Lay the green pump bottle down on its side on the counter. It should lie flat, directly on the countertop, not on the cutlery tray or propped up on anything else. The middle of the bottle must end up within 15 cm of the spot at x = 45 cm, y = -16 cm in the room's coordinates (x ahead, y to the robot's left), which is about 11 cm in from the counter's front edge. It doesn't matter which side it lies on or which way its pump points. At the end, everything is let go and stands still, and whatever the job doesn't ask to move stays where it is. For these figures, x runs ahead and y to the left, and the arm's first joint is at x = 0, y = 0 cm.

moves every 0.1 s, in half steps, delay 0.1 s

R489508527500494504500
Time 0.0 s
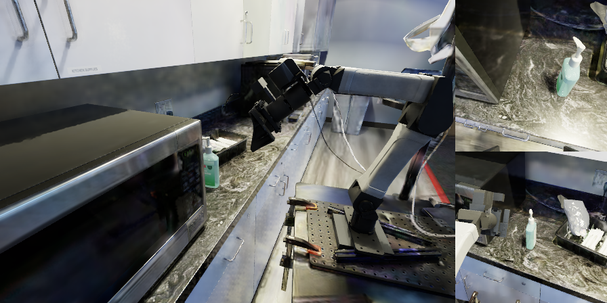C524 R518563405426564518525501597074

R479514553498488508500
R477516551498486508500
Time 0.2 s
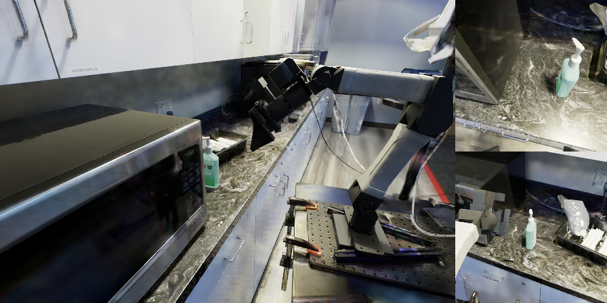C524 R518562407425563519525502597074

R469530552498478506500
R463542548496470506500
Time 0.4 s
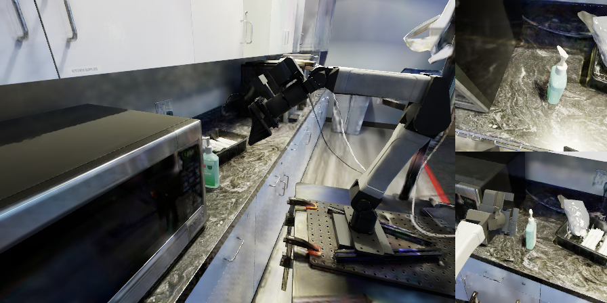C524 R517562413423561520527502596074

R459546552496468508500
R459548564497466510495
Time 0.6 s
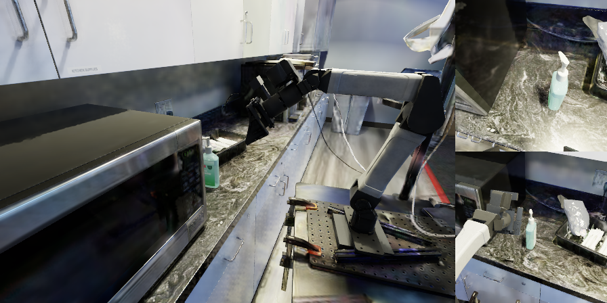C524 R514563418420559515521504598074

R455542559497462512495
R455538555497460514500
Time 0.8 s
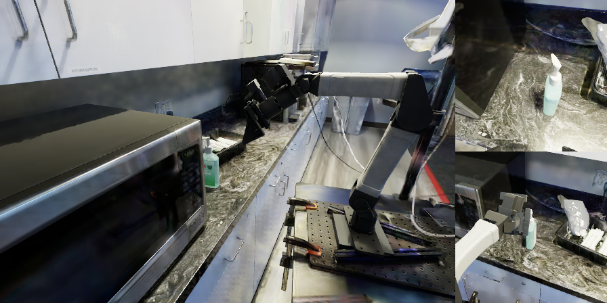C524 R512567424419557510516505599069

R451530557497458518500
R447518557499456524500
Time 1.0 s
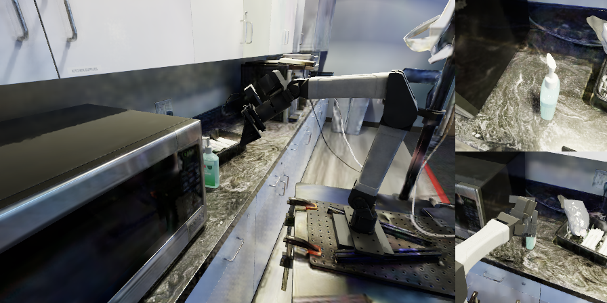C524 R509571430417556503509508599070

R451506551501458526500
R449508551502456530495
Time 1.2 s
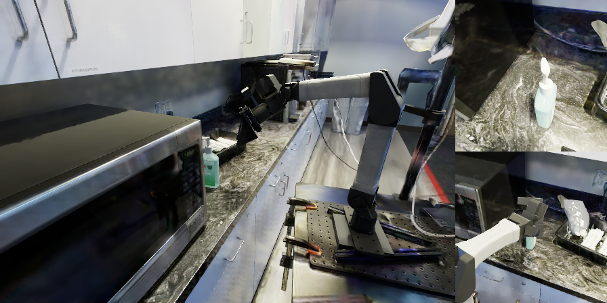C524 R506573436415552496501509600069

R450510547500454530495
R460510534499460524500
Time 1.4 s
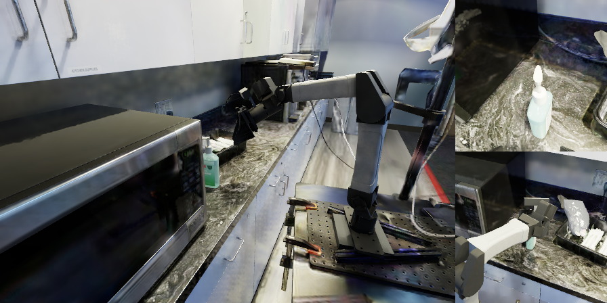C524 R502574441412547489492509599063

R463512526499460524500
R469510516499460522500
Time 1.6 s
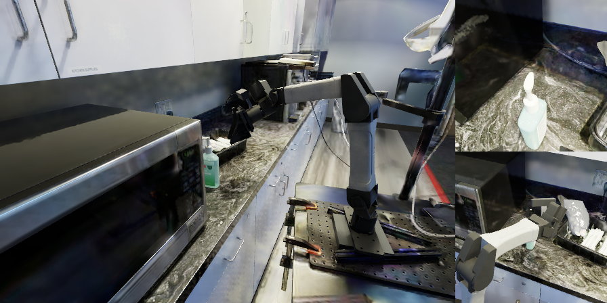C524 R500575445411543483486509599065

R471508514497462522500
R476516509495464518500
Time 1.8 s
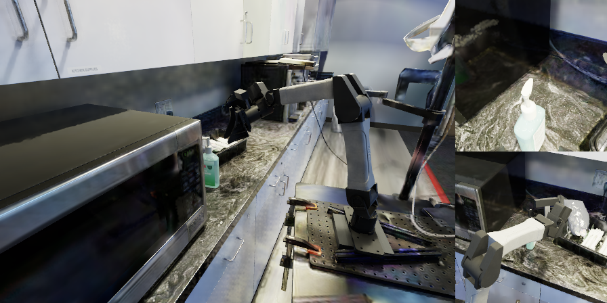C524 R497575447411538476477507597063

R484522501493466516500
R486522495491468513500
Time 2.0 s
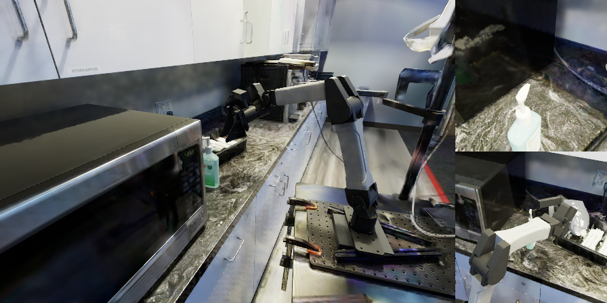C524 R494575450411533470469504595063

R489522491491472511500
R491520488491474511500
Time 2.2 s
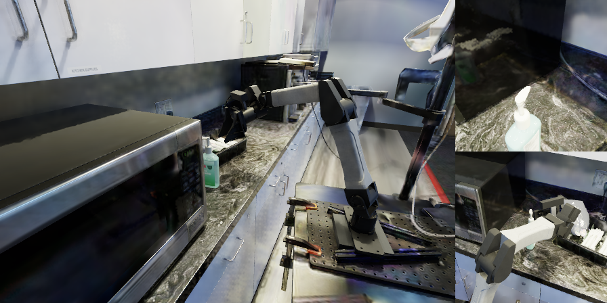C524 R492575450412529462461503592063

R493520486489472513500
R491520486489472513500
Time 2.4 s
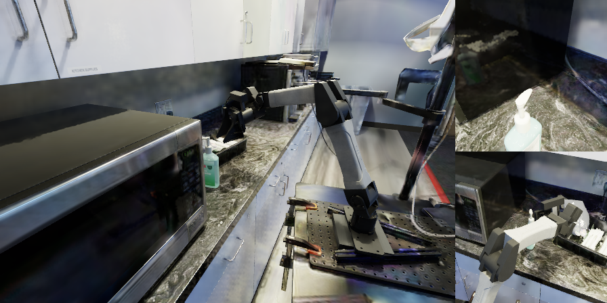C524 R490576450414526457456502590063

R493522486489474511500
R501522486488482505500
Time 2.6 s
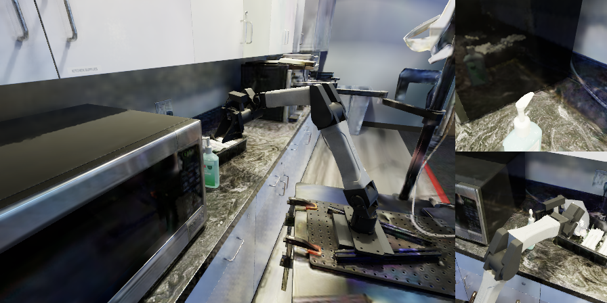C524 R489576450415522451450500587063

R507520486488488501500
R509516485490492499500
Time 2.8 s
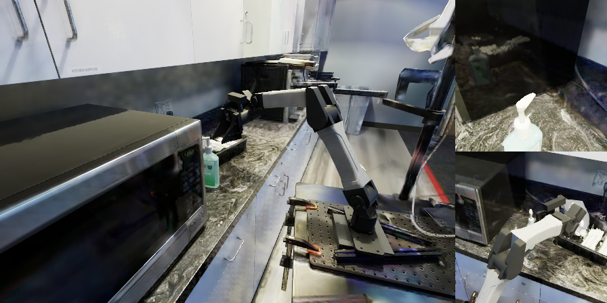C524 R488576450417521448447499585063

R505516490490496499500
R504518494490496499500
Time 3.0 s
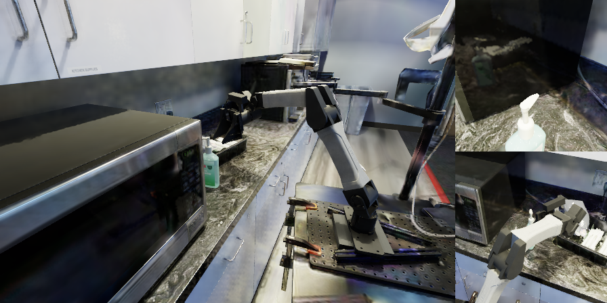C524 R489576449418520447446499584063

R504520496492498498500
R504520498494498496500
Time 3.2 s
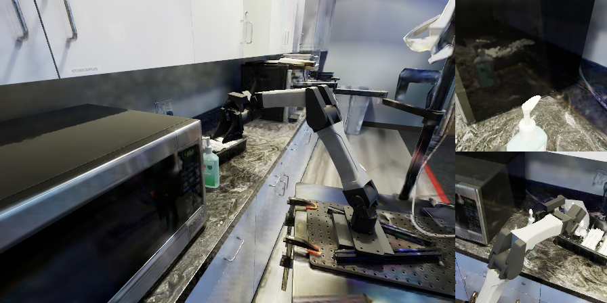C524 R489576449418519446445500583063

R504514500
R502506500
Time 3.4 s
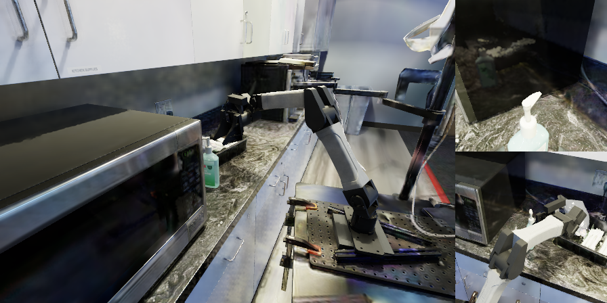C524 R489577448418518445444502583063

hold
R498490502
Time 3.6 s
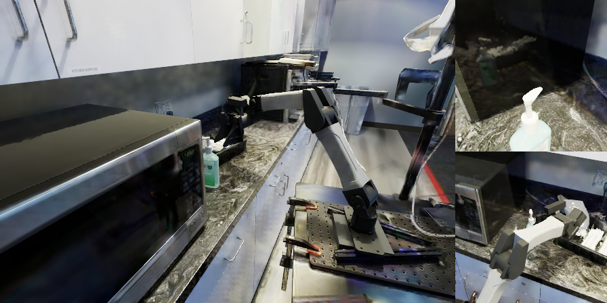C524 R490579448419519445444505583063

R498490502
R498490502
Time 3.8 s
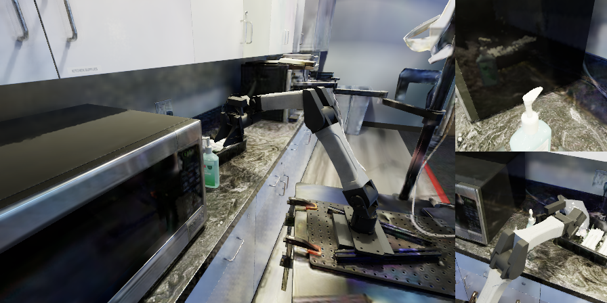C524 R490579448419519445444505583063

R498494502
R500496500
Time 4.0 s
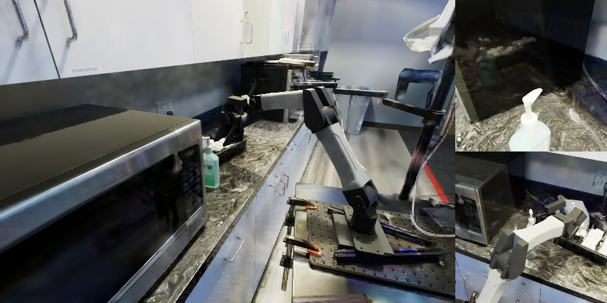C524 R489579448419519445444504583063

hold
hold
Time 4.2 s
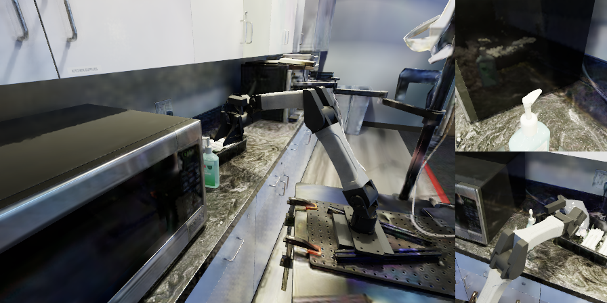C524 R489578448419519445444503583063

hold
R487502487
R475506475500498500500
R477506475
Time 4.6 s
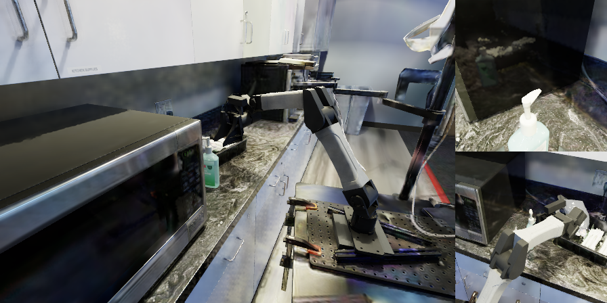C524 R489578449419519445444503583063

R472498471
R471492474
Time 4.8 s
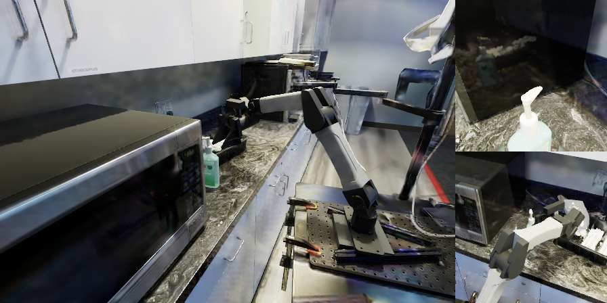C524 R488581447419518444444505583063

R473490477504500502500
R475488481
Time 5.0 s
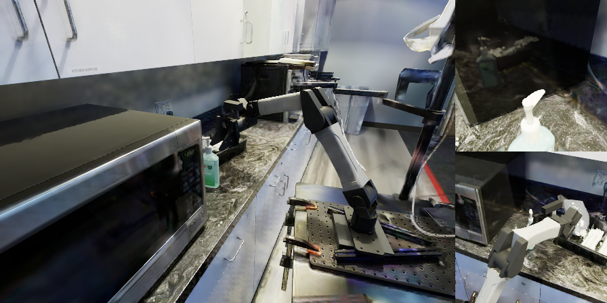C524 R485582445420518443443505582063

R479484487506502502500
R483488487504504500491
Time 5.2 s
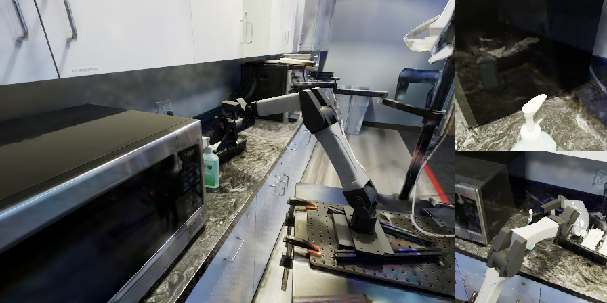C524 R483582443420517442442504581063

R485490487504504500491
R485492485
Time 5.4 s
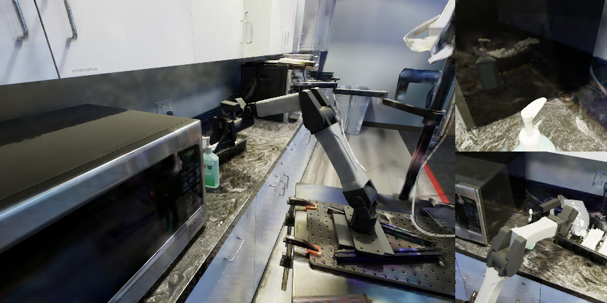C524 R482582443420517442442504581053

R483488485504504500506
R487486489504504500500
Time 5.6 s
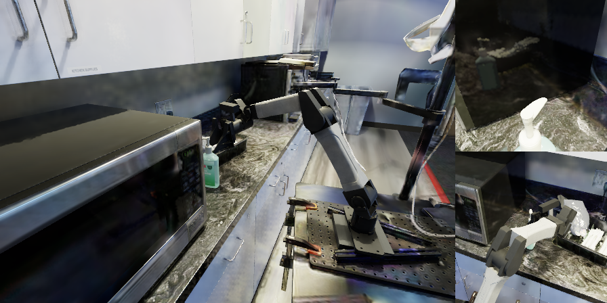C524 R481583442420517442442505581055

R492482492506504500500
R496482494506504500500
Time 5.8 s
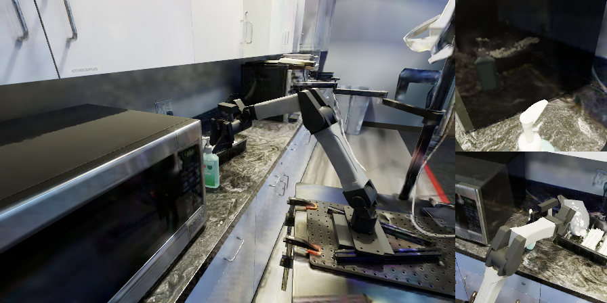C524 R480583441421517442442505581053

R498484496504504500500
R500482494
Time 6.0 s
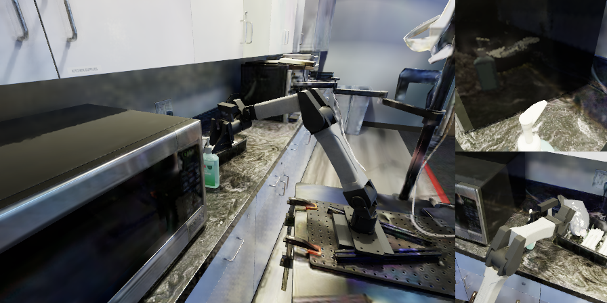C524 R480583441420517442442505581054

R500482494
R500484494
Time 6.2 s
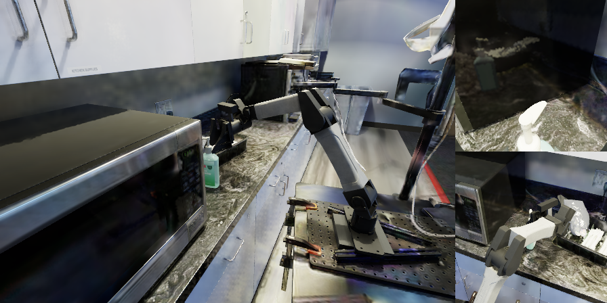C524 R480583441420518442442504582054

R498490496
hold
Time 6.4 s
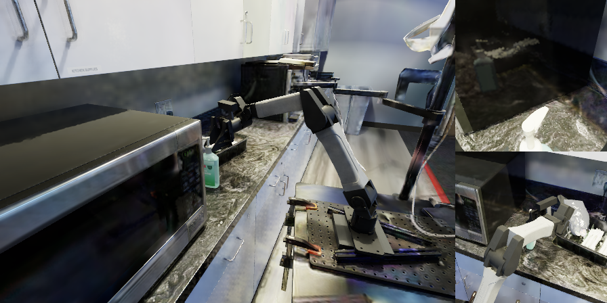C524 R480581441420518443443503582054

R500508500
R502510500
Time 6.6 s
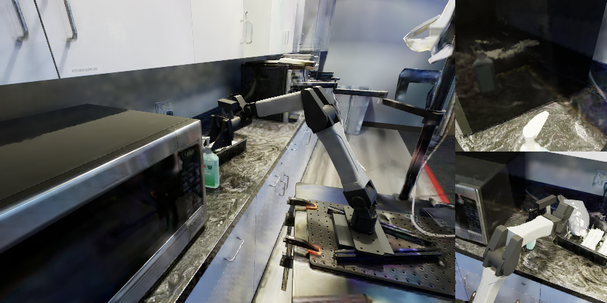C524 R479580441419518443443502582054

R502508500
R500504502
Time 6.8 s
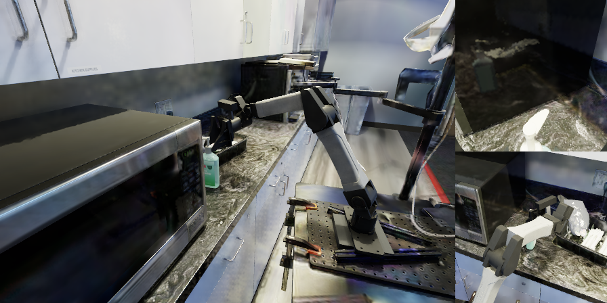C524 R480581441419518444443503582054

hold
hold
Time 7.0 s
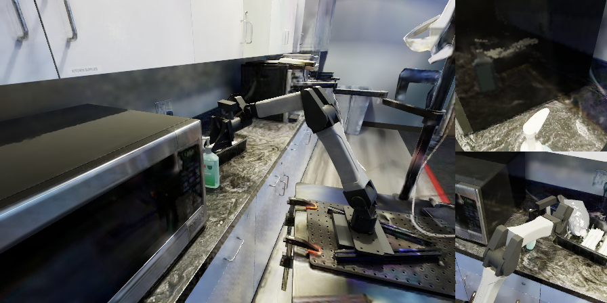C524 R480581440419518444443503582054

R500502502500500500460
R500502502500500500460
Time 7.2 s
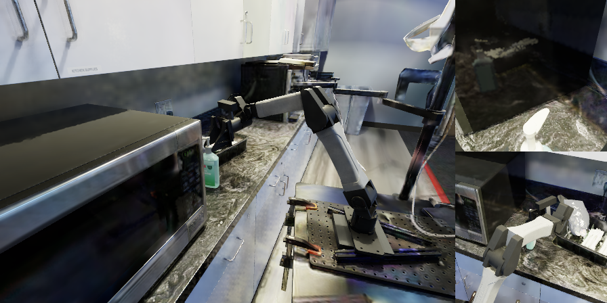C524 R480581440419518444443503582047

R500502502500500500460
R500502502500500500478
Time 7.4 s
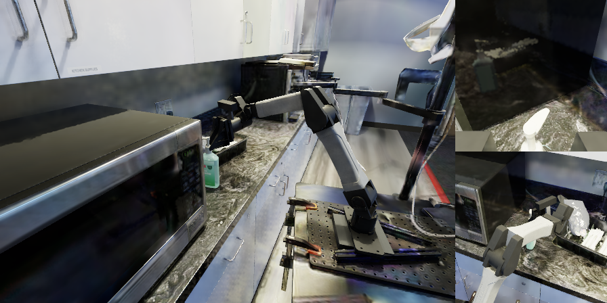C524 R480581440420518444443503582022

R500502500500500500479
R500502500500500500479
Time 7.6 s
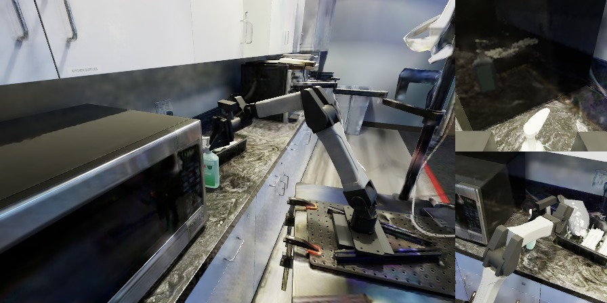C524 R480581440420518444443503582022

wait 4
R504486500506500498490
R508470500510500495490
R518464499524502491490
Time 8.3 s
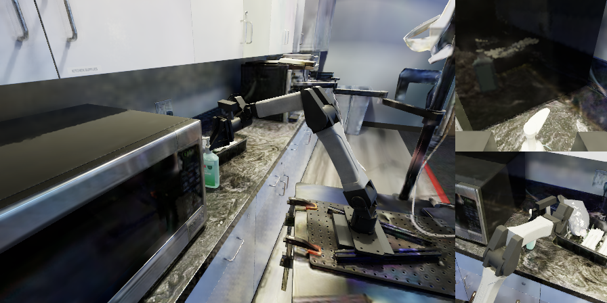C524 R480581440420518443443503582022

R528462496535502488490
R534474492545500485490
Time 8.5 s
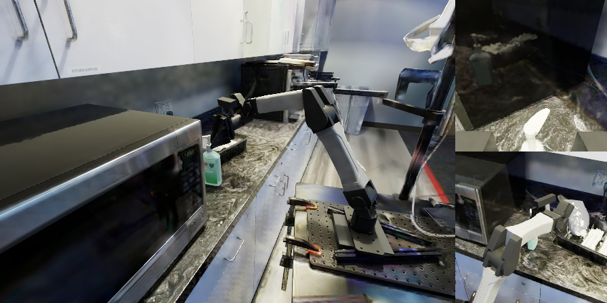C524 R481579441419523445444503583022

R539482488549500483490
R539480486553498483490
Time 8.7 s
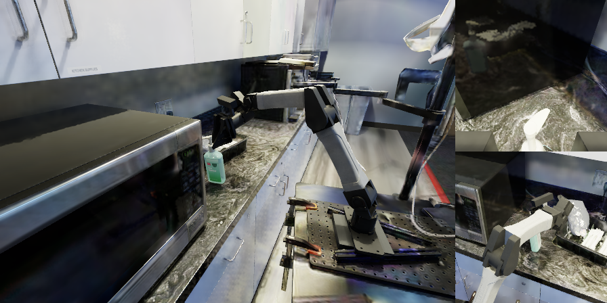C524 R483581442421534449445497584022

R540478490555500485490
R538486498557500487490
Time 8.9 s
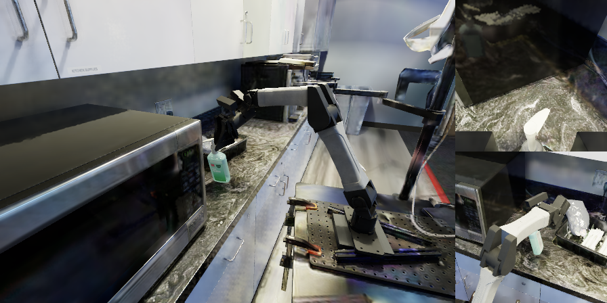C524 R486582440424545453444492583022

R536494502557500487490
R532502504557500487490
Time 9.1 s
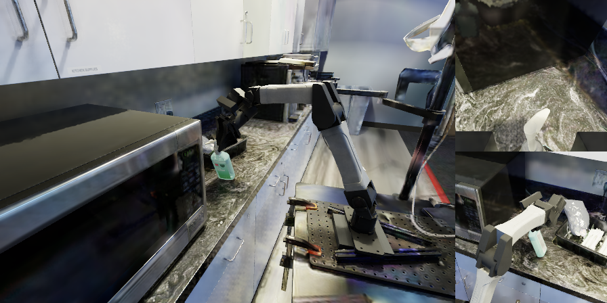C524 R489583439426554459444485581022

R527508509559500487490
R521512513561500489490
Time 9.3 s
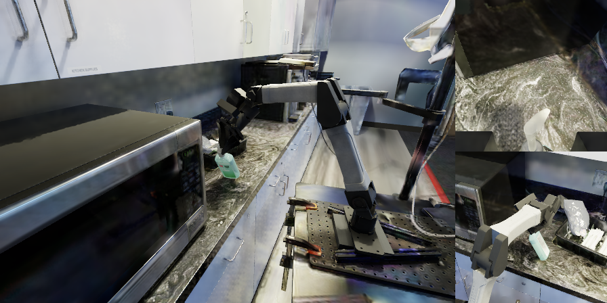C524 R492585438430563465442480579022

R517514521563500488490
R514520529563502488490
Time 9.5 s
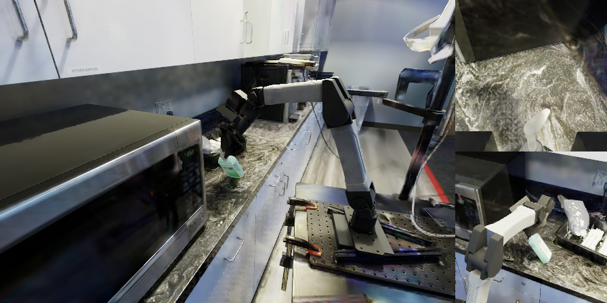C524 R494588437434570472440474575022

R512526533563504488490
R512532537563504488490
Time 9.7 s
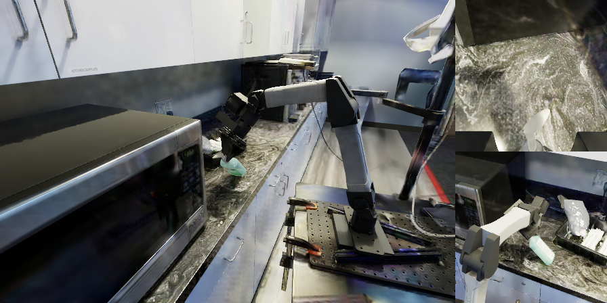C524 R496592437438576481437467571022

R510536538561506487490
R510542538561506487490
